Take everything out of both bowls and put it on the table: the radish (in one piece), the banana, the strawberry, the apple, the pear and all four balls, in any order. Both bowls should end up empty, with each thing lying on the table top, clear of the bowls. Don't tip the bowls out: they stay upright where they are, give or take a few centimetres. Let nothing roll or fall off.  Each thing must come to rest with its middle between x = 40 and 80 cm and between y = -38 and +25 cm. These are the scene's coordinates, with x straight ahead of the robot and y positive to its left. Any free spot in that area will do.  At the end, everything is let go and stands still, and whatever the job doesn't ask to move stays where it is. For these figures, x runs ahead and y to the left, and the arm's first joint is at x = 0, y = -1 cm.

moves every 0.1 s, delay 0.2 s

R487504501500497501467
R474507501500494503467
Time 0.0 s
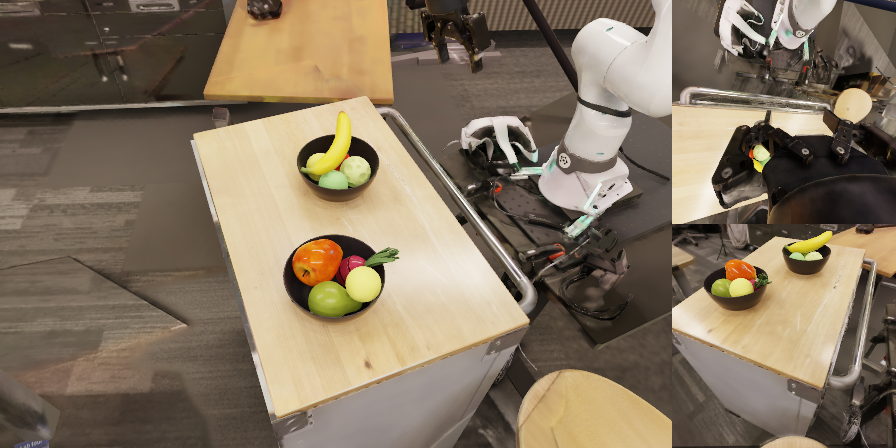C549 R561629451533593485547470417087e655549471

R452513502500486506470
R435517504501480509480
R422521506501474511490
R416523508502471512500
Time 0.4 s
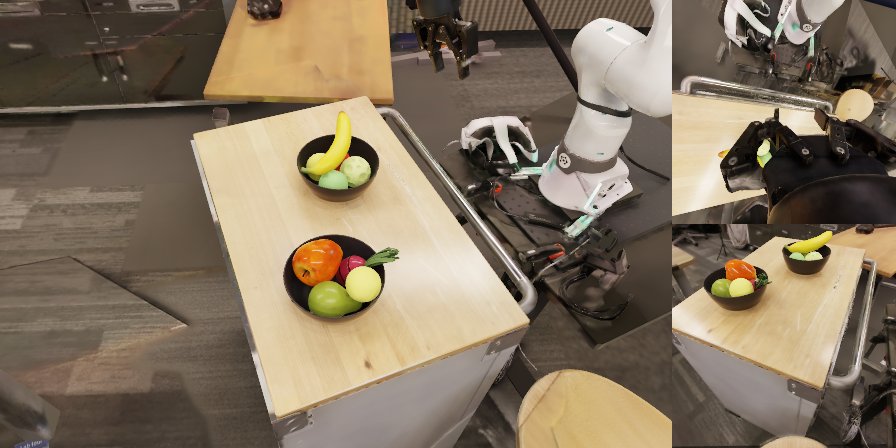C549 R550633451527595487559473424054e648549468

R414524508503469513500
R414525509503469513500
R422524508503472511500
R428523508503476510500
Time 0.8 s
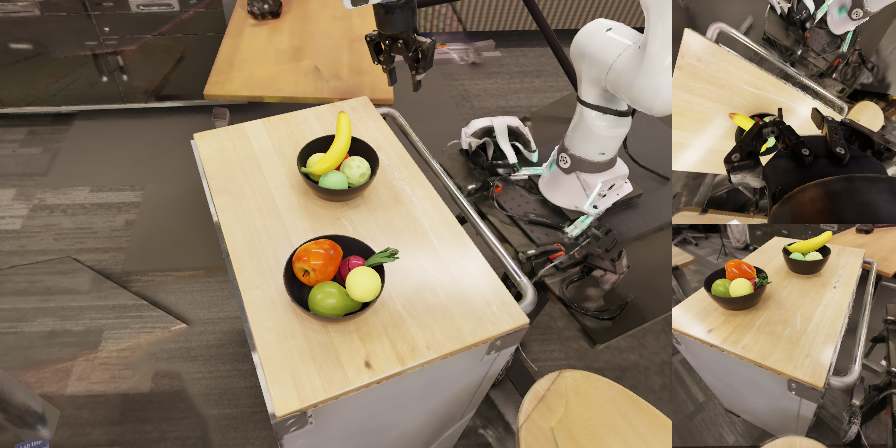C549 R527641452516599494582483445053e633549463

R441519507502481508500
R451516506502486506500
R467508503501491504500
R478502501500495502500
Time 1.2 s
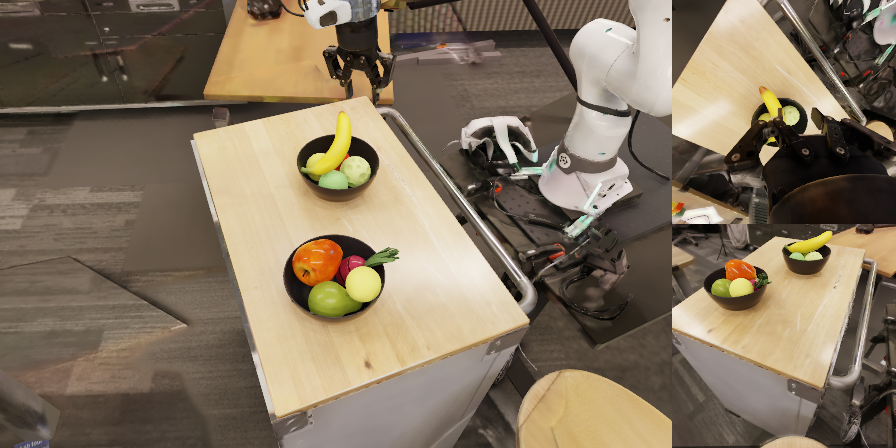C549 R512648454510600499591491460053e622551458

R487497500499497502500
R491495500
R493495500
R494496500
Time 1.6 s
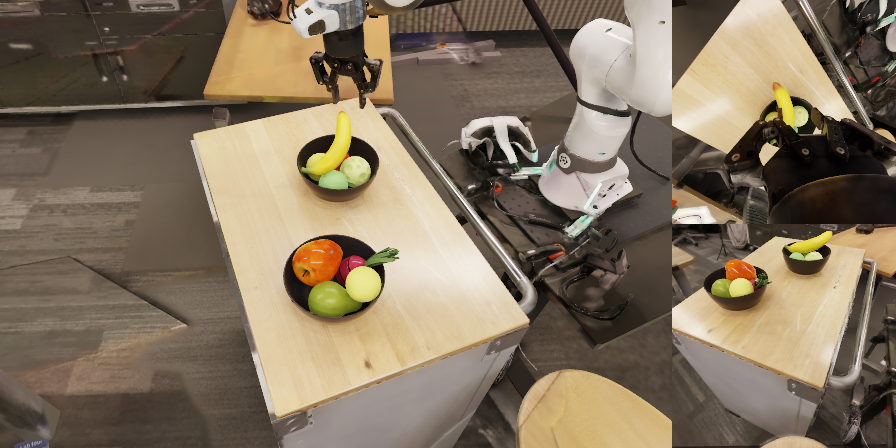C549 R509649454509600501592492463053e618552457

R495497499
R496498499
R498500499
hold
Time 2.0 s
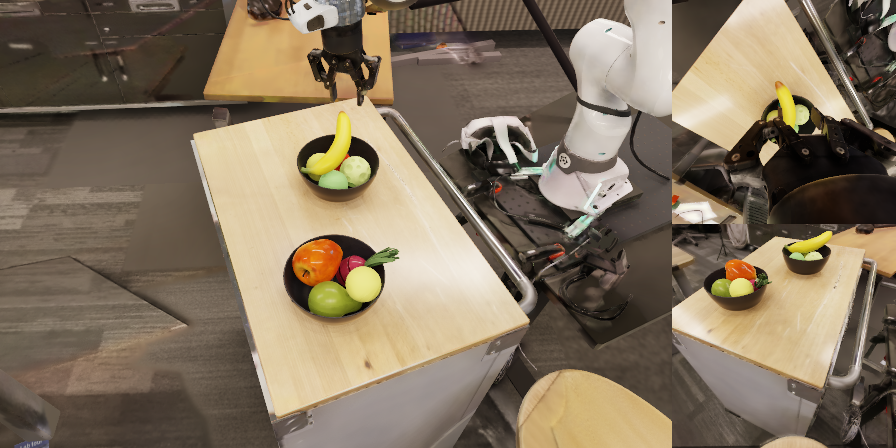C549 R507648454508600499593493463053e618552457

hold
hold
hold
hold
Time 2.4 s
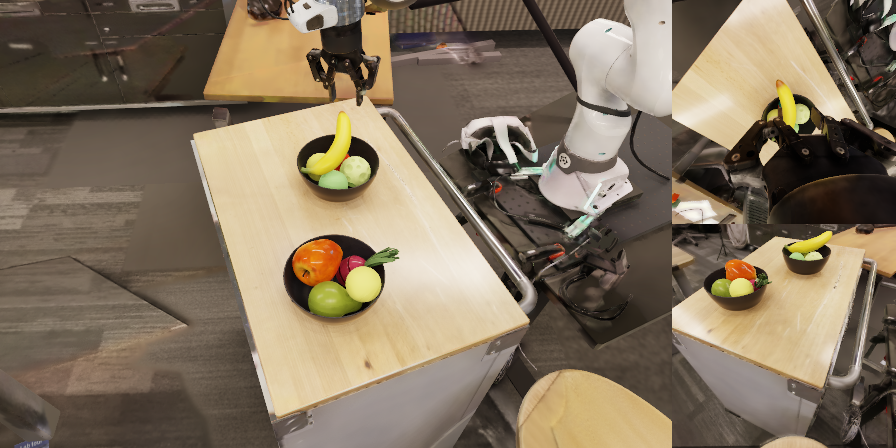C549 R507648454508600499593493464053e618552457

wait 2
R495508487
R491517474500499501500
R489533469
R491546469501498500500
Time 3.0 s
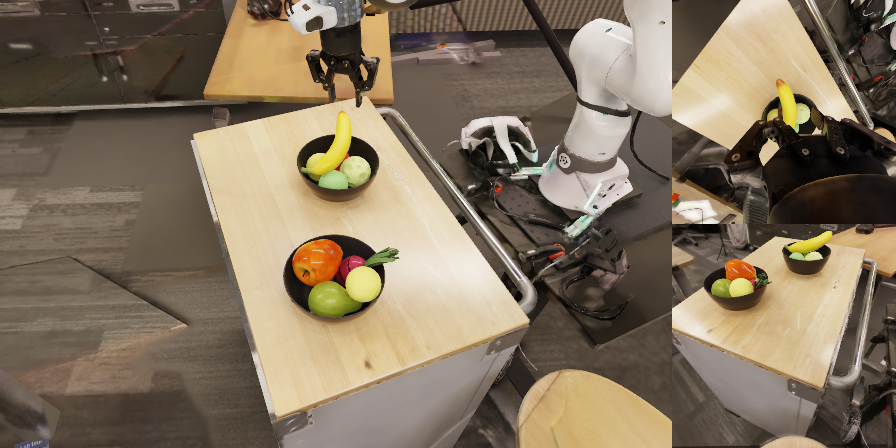C549 R506650451507600498593493465053e616553455

R496550480
R501550490
R504538497
R505527500
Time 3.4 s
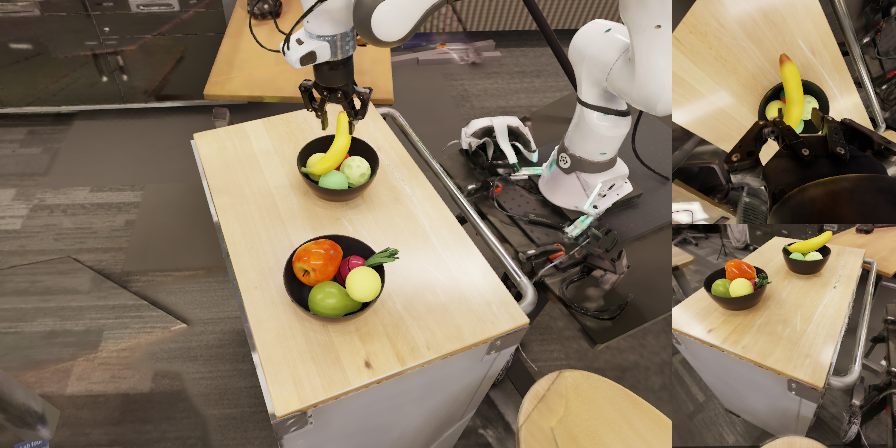C549 R503664444507600500594493467053e611555452

R505514500
R505506499
R505502499499501501460
R506502499499501501460
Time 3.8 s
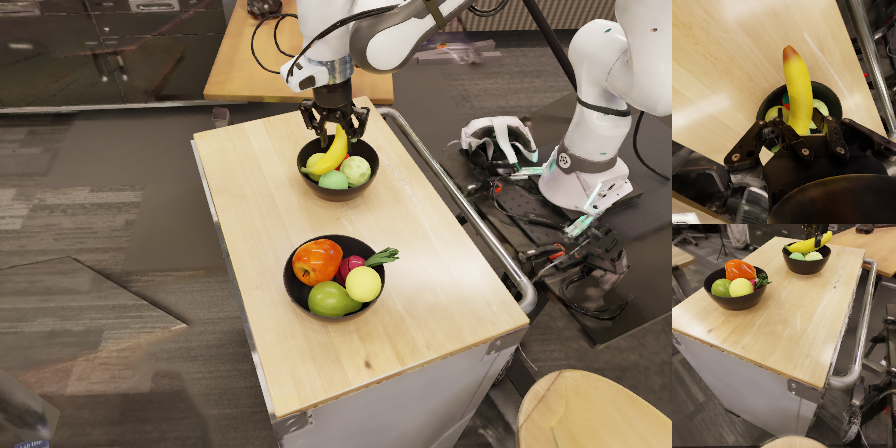C549 R503669445507600500594493466053e608556450

R506501499499501500460
R506499499499500500460
R506498499499500500465
R506498500499500500466
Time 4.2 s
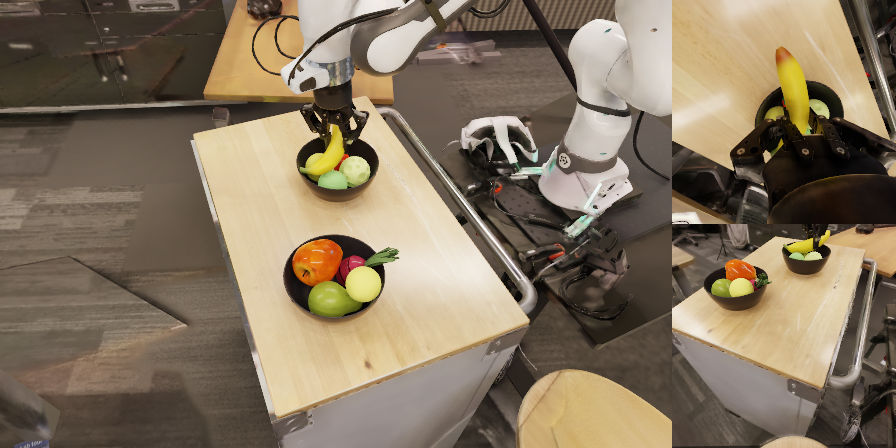C549 R503670444507600500594494466034e608556450

R505488500499500500467
R503478500500500500467
R501466500
R502457501
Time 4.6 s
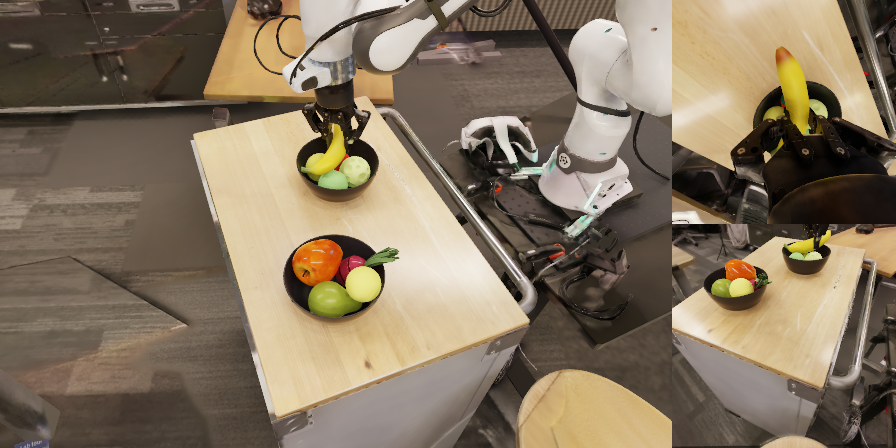C549 R503668444506600499594494466034e610555452

R502464502
R501476504
R501488505503501498490
R501496505504501497490
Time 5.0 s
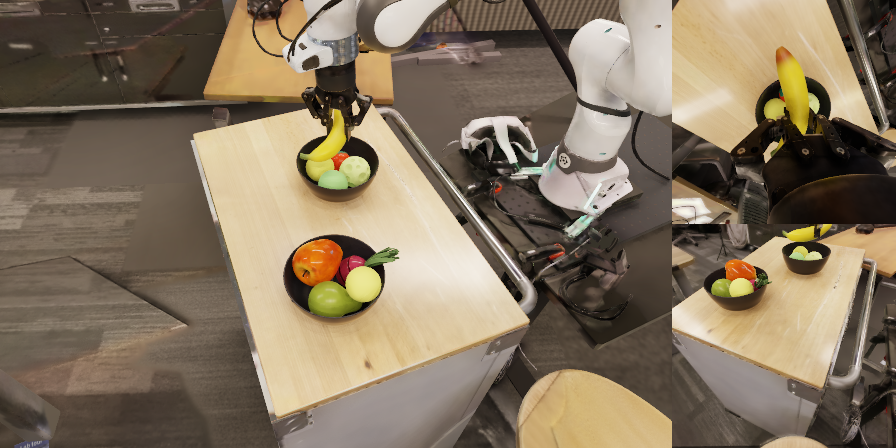C549 R504658443504600496594495466034e613554453

R500498505504501497490
R500498505504501497490
R498498504503501498490
R497499502
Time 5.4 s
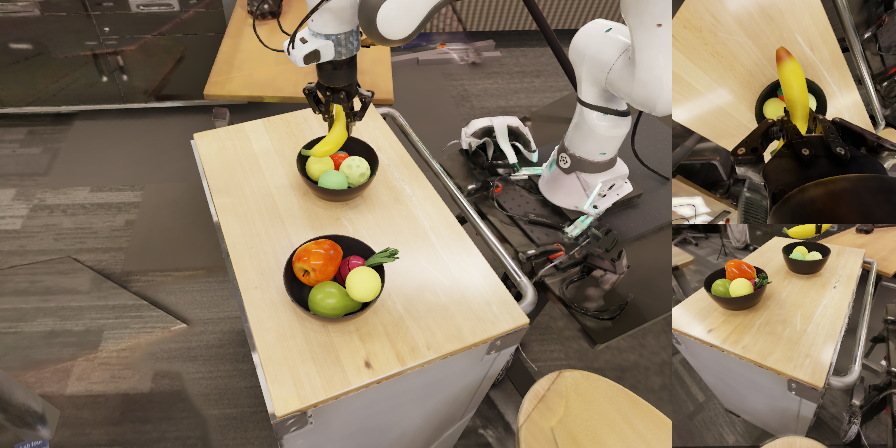C549 R505658444506600497594494466034e614554453

R497501501
R497502501
R498502500
hold
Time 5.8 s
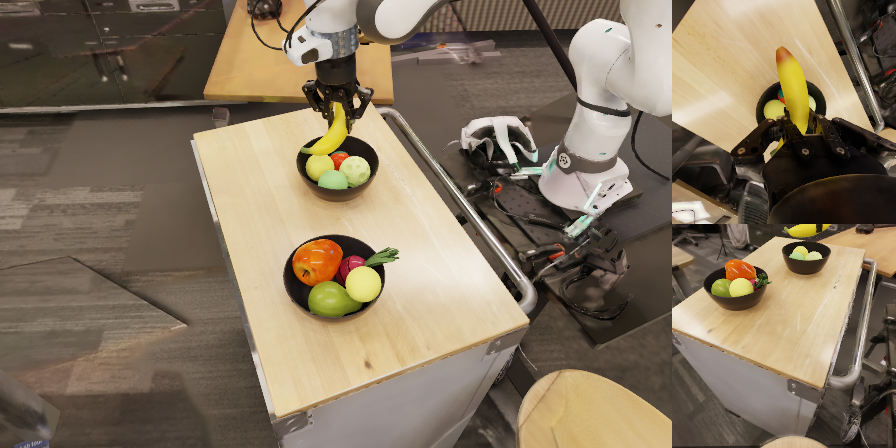C549 R504658444507600499594493465034e613554453

hold
hold
hold
hold
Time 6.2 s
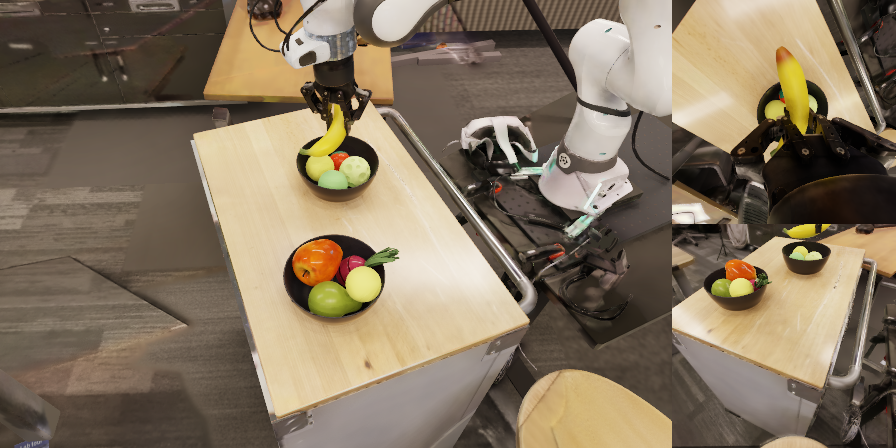C549 R504658444507600500594493465033e612554453

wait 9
R495501513497505500490
R488503526494511500490
R478509543488522500490
R469516555483531499490
R465531556482534499490
R464543552482535498490
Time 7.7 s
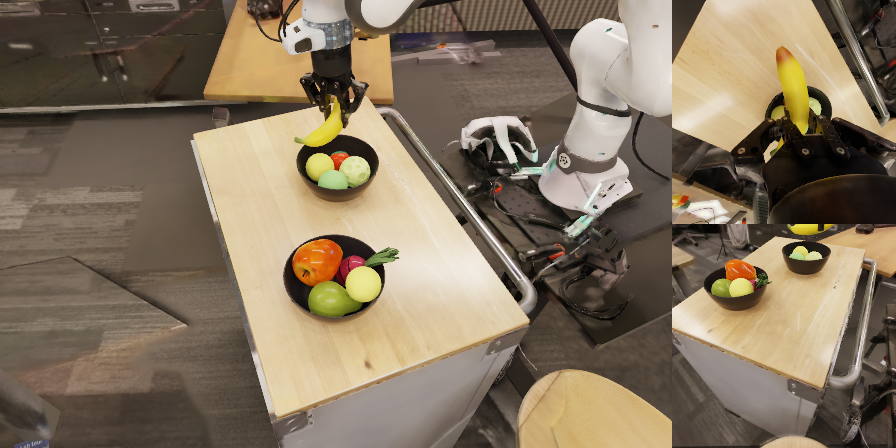C549 R501658454506599489586489450033e610555455

R469553537486527498490
R473557524490520499490
R477552513495511501490
R481546506498504502490
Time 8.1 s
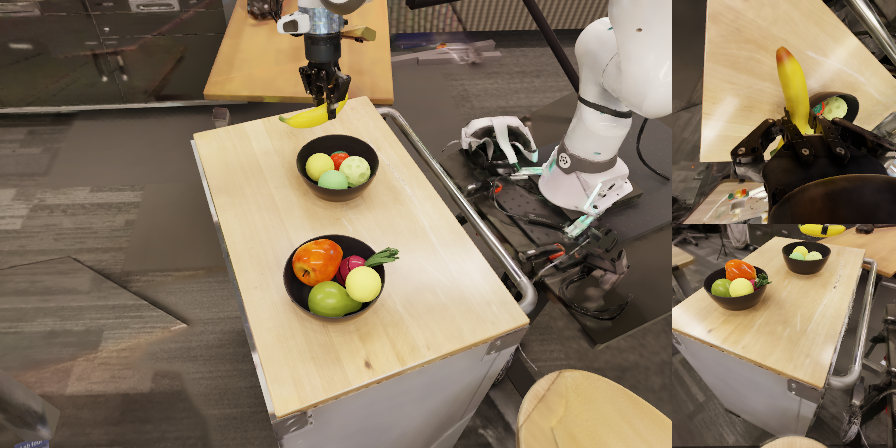C549 R496670469502595470564476427033e601560458

R484533502
R486524501500499503490
R487515502500499504490
R488510503500499504490
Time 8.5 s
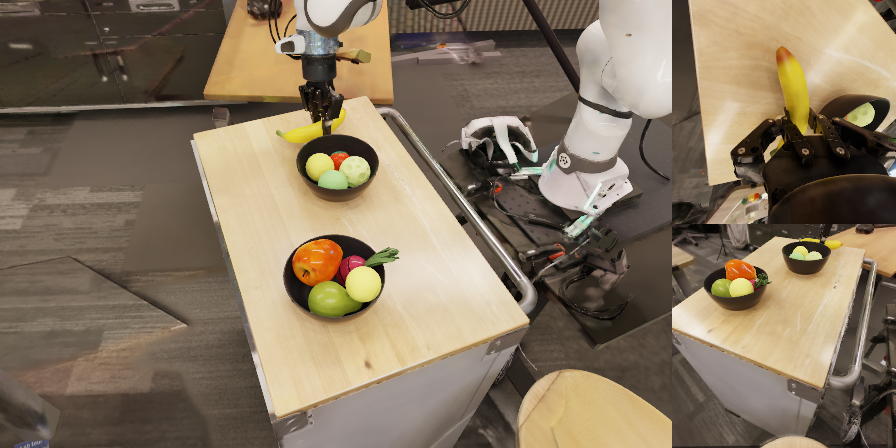C549 R494681469502595469561474425033e595564458

R489507504500499504490
R489506504500499503490
R490506504500499503514
R490507503500499503514
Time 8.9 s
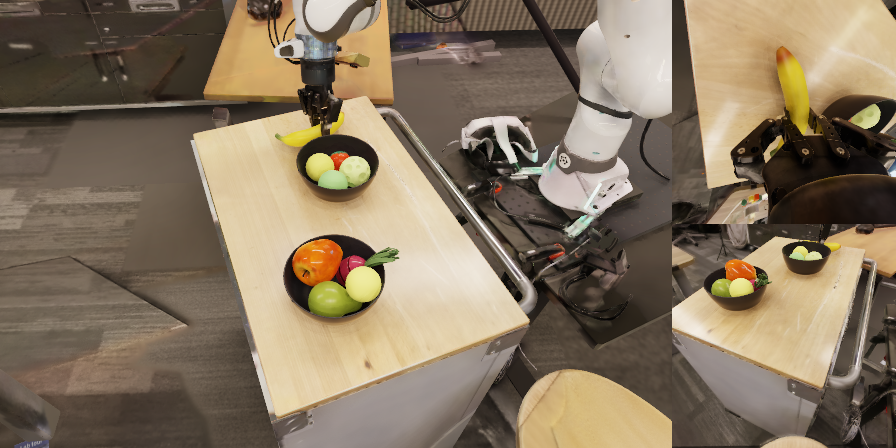C549 R493681469502595469561474425033e593565458

R492507503500500503514
R494505502500500502508
R497503501
hold
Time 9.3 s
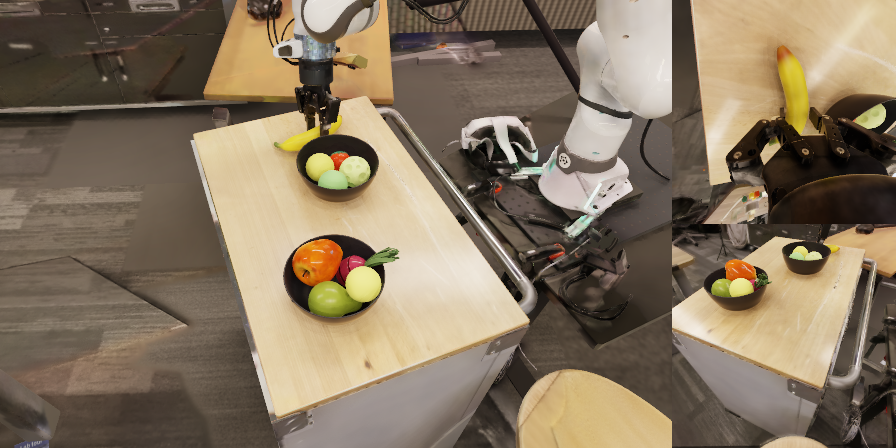C549 R491683470499595469562476425047e593566458

hold
hold
hold
hold
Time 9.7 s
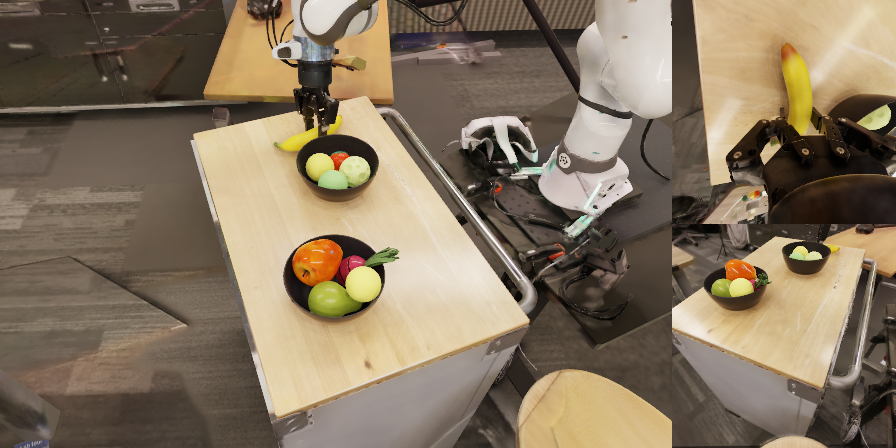C549 R490683470499595469562476425047e592566458

hold
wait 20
R500488503
R500475506
R504455497502496500531
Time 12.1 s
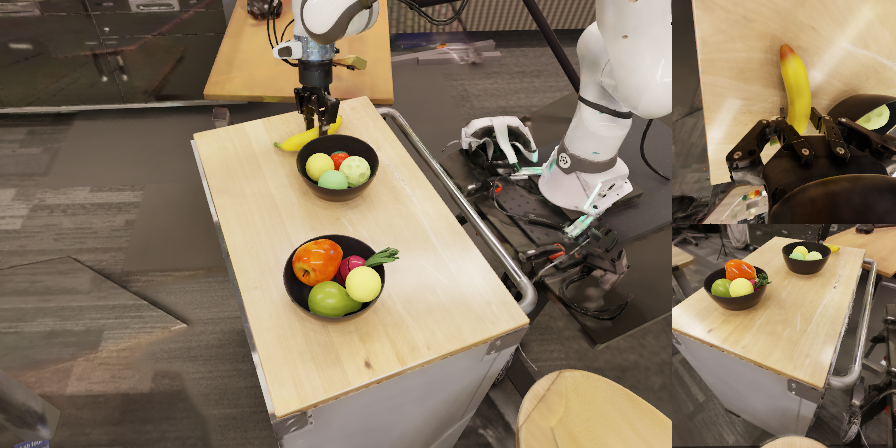C549 R491683470499595468562476425047e593565458

R509439488504492500531
R515445463509482501528
R519457442513474502518
R522477425517467503509
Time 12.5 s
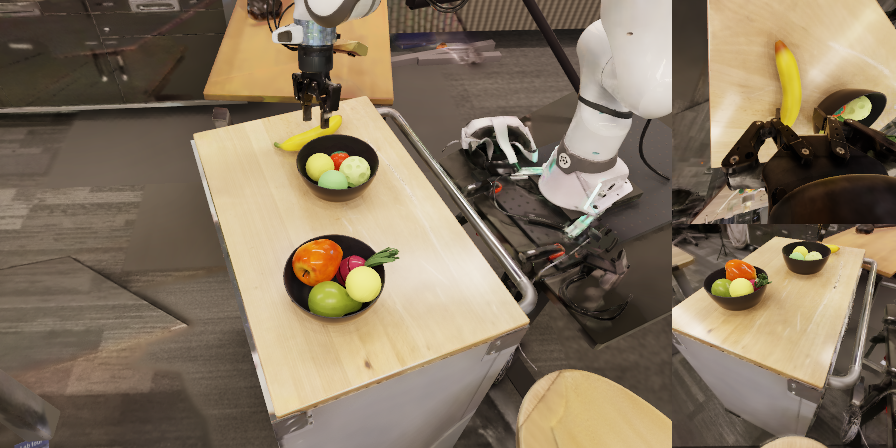C549 R491669468498595470568480430069e599561457

R524493418519463503500
R521502425518466504500
R517505435517470505500
R512504452513478504500
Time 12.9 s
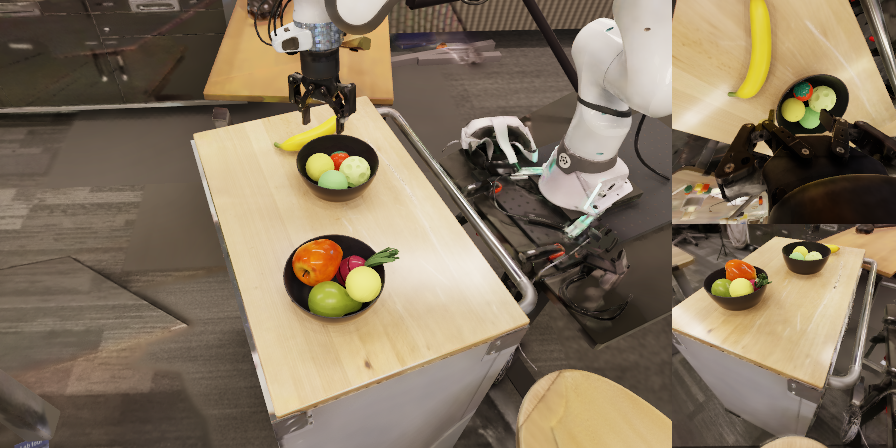C549 R497662442503599485590491457078e607557453

R509502465510484504500
R504501484507491503500
R500500497505496502500
R498500505504499501500
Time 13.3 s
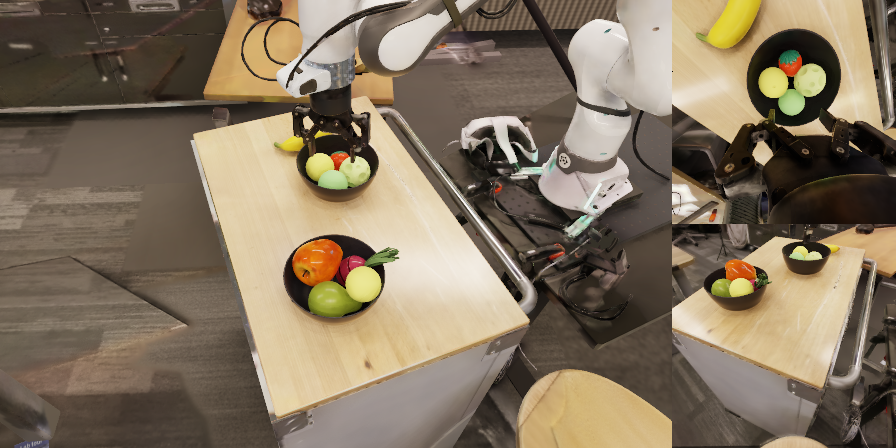C549 R501663426501600495597498477078e610556449

R497500507503501501500
R497500507503501501500
R497500506503501501500
R498500505
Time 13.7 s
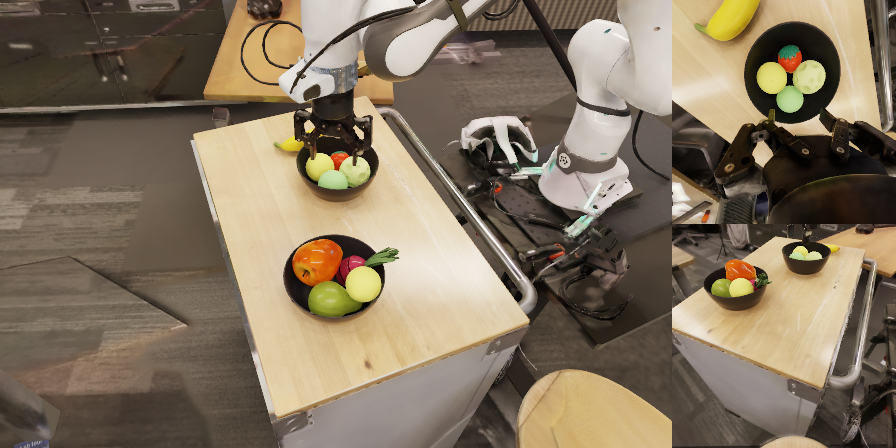C549 R501663426501600496598498478078e610556449

R498500503
hold
hold
hold
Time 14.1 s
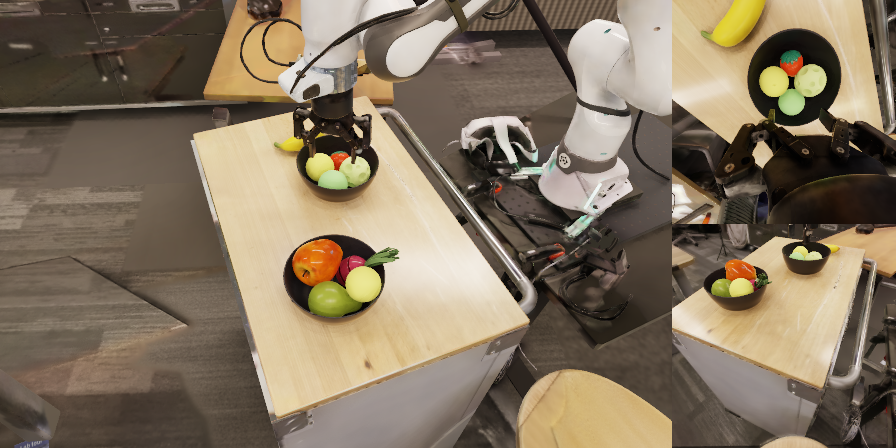C549 R501663427500600498597499477078e610556449

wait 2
R500517498501500501500
R500534498501500502500
R501547498
R500553499
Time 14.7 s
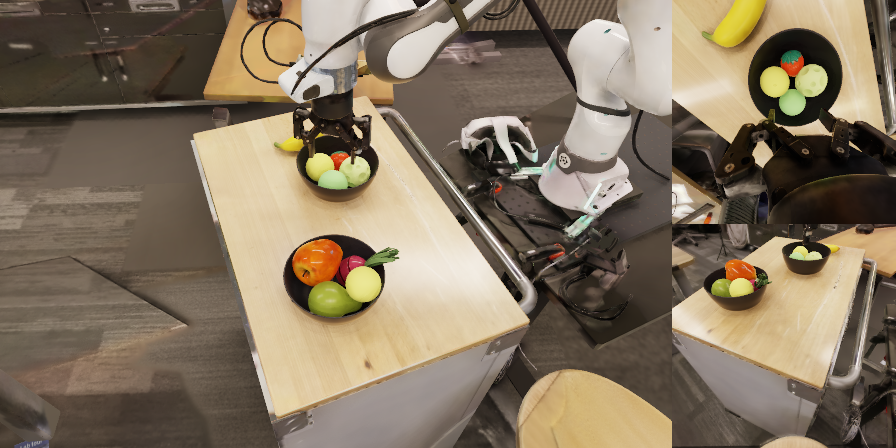C549 R501667427499600499597501477078e609556448

R498546499
R497536498
R496522497
R497512495
